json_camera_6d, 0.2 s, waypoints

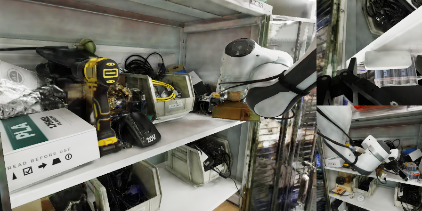R 270 43 789, 20 55 81, -96 -6 29, 88. Camera 536, 2 -98 -20
{"arm": {"position": [0.270, 0.043, 0.789], "rotation": [-0.208, 0.834, -0.512, -0.956, -0.064, 0.285], "gripper": 0.088}}

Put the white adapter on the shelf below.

{"arm": {"position": [0.268, 0.043, 0.799], "rotation": [-0.212, 0.835, -0.507, -0.956, -0.070, 0.284], "gripper": 0.088}}
